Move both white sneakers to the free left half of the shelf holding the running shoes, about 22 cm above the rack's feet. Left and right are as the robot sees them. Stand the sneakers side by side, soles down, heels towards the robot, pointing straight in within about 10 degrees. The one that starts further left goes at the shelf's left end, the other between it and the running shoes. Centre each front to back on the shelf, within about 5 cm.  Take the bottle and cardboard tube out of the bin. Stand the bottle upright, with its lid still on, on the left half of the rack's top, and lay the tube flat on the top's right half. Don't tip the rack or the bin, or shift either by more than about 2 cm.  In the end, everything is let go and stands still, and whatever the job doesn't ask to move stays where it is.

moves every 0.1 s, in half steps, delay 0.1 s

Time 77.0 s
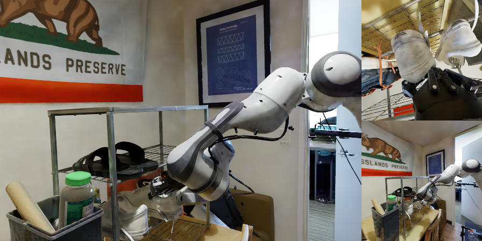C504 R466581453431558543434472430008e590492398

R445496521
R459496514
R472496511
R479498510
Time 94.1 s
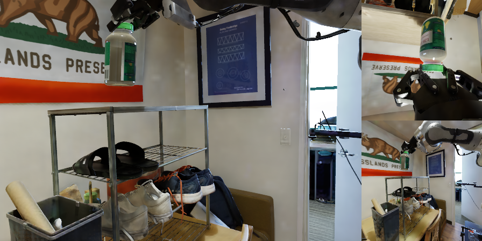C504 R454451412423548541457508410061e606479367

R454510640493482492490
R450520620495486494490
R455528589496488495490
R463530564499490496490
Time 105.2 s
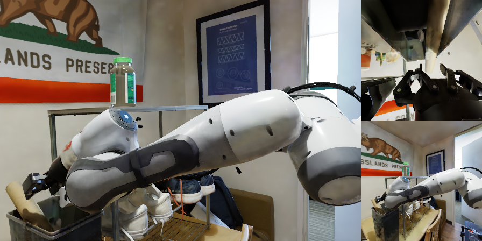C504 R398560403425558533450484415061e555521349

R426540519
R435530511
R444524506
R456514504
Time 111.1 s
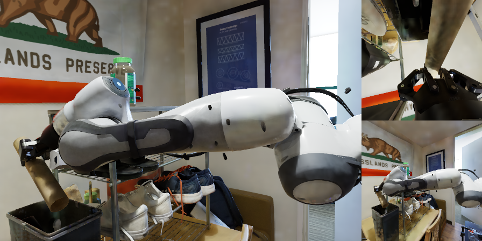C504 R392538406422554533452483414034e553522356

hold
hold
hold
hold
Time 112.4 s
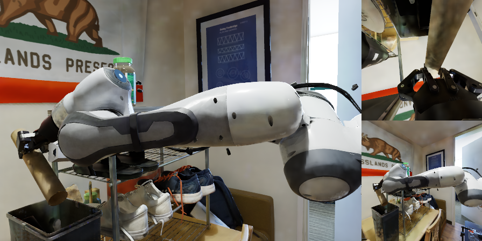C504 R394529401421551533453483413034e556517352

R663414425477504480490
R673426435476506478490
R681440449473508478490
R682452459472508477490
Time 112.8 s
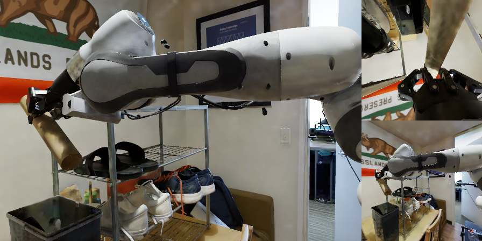C504 R411507389422554532451479416034e572501343

R683464476470510478490
R684472489469512479490
R681486513469518479490
R675500531466520479490e626452502
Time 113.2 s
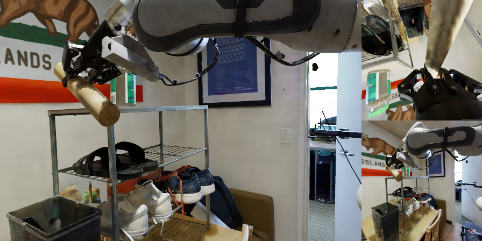C504 R436487385426559532444473421034e593489339

R666516563469524479490
R657526587472530482490
R644540611473534484490
R637548625475538487490
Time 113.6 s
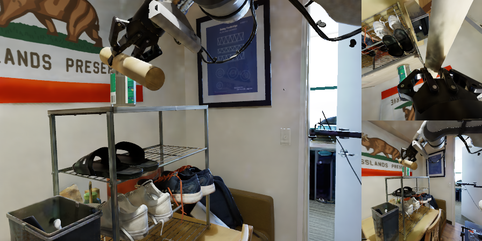C504 R460476394432565533435466432034e608483338

R627558638477540488490
R620562645475540490490
R610568651474540491490
R602570658474542494490
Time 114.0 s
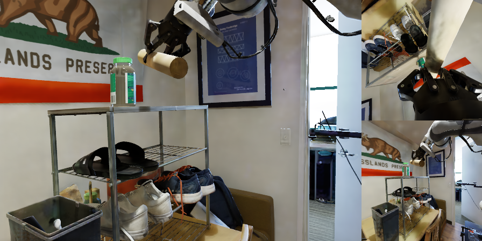C504 R477472414438567541423461449034e612483337

R593572666474542494490
R586574669474542494490e488486550
R575576673473542497490
R566576678473542497490
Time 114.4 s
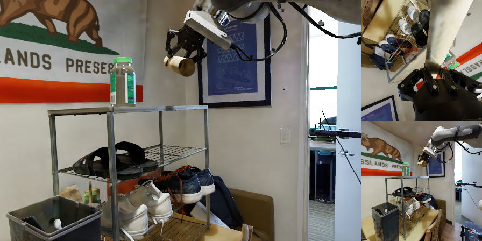C504 R491472439446568549416455470034e610482341

R556574681475540498490
R545570683476540500490
R532568684476538502490
R522566682478536506490
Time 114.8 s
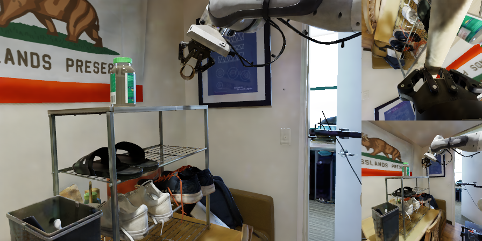C504 R502474465456570556413451494034e607480352

R512562667478532508490
R506558651479526510490e545502702
R500556638478522511490
R495558631478520511490
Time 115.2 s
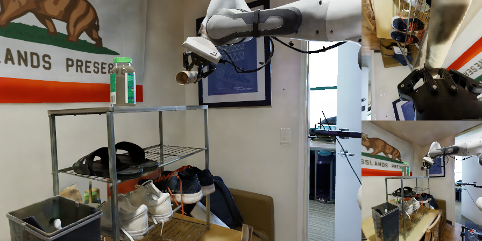C504 R508475491467570563416448514034e608479373

R482574616474516509490
R466590601474510507490
R451604584476506502490
R443612568479502497490
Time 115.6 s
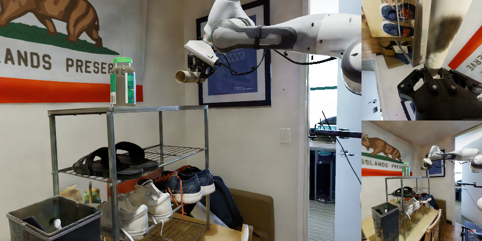C504 R512474511469569565423441526034e612483396

R433616558482500494490
R430620550483498493490
R424622544485496492490
R422624538485494489490
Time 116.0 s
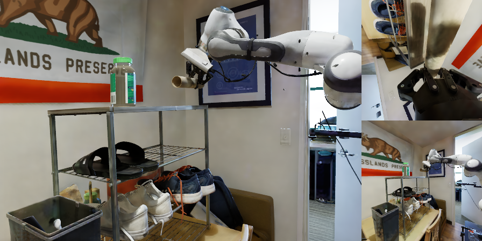C504 R510479523470570565427439531034e608490408

R425620523487492488490
R427614507487490488490
R434610494488490486490
R439606487490490485490
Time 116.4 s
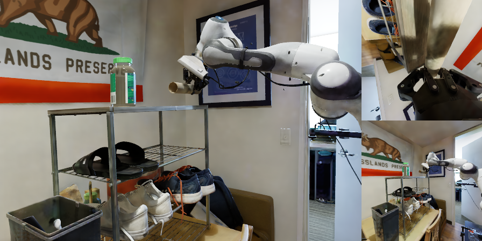C504 R507485530469571564428439533034e603496414

R445598482491492487490
R445592479493492485490
R446588478493492485490
R446586478493490485490
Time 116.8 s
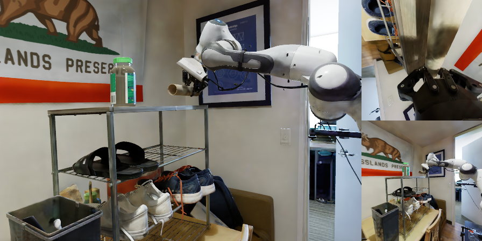C504 R506487531469571563428439533034e602497415

R446588478493490485519
R446588478493490485519
R455578481494492487519
R473556487495496491513
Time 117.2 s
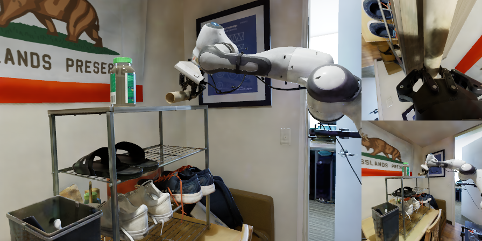C504 R502493529469573561426442533045e601498416

R493526492498498494500
R500500500500500500500
R500500500
hold
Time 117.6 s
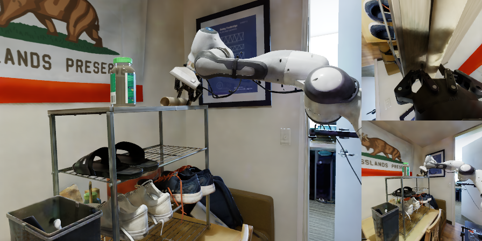C504 R498497528470574560424444531053e600498416

hold
R505488490
R508476482
R521454466
R532434451
R565422431
R594418419
R624422408
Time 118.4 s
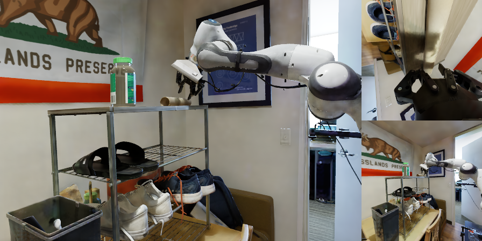C504 R502488524469573561425442531053e603495412

R642430404499500493500
R628448410501500492500
R612468422504502489500
R579492445504504489500
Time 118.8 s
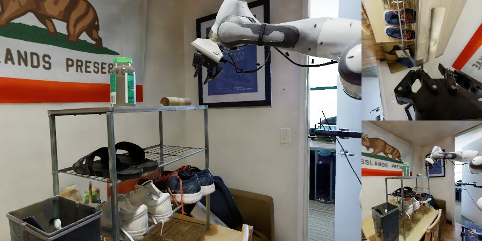C504 R520472511465573558426440531053e614483397

R556506464505504488500
R532514483505504490500
R519514497505502493500
R511512504
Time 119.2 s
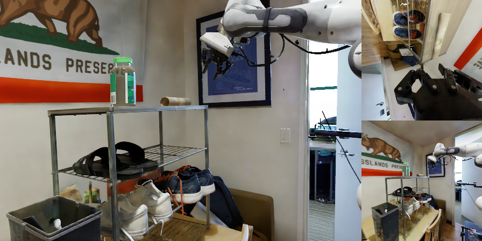C504 R528471505469575559424443532053e613479383

R507508508
R505504506
R504502505
hold
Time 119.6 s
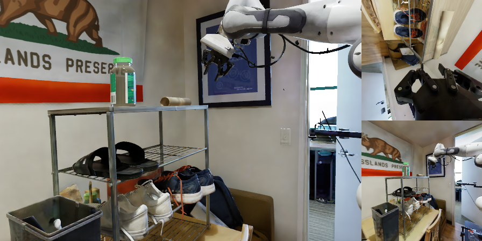C504 R529472505470575559424444532053e613479381

hold
hold
hold
hold
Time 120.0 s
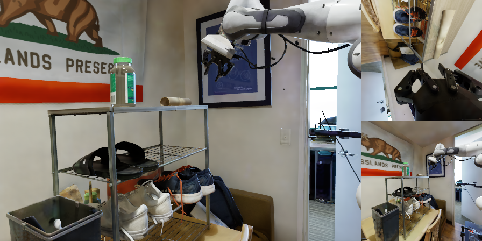C504 R529472505470574560423444531053e612478379

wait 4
R496498501
R496498501
R496498501
R497498500
hold
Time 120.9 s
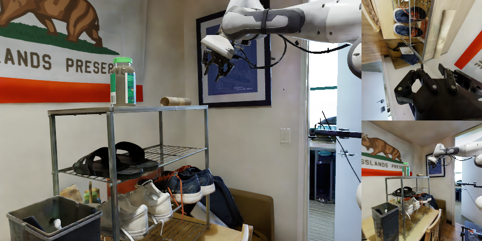C504 R529472505471574560423444531053e612478379

hold
R499496498
R499496498
hold
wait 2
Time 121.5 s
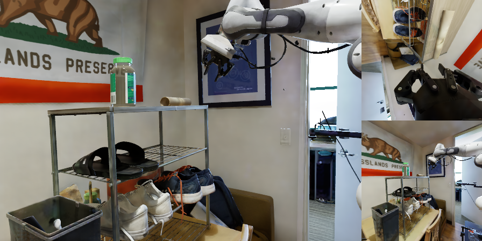C504 R529472505470574560424444531053e612478379

hold
hold
hold
hold
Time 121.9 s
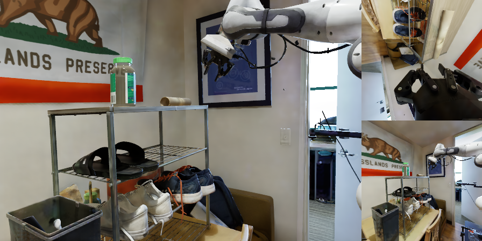C504 R529472505470574560424443531053e612478379

done
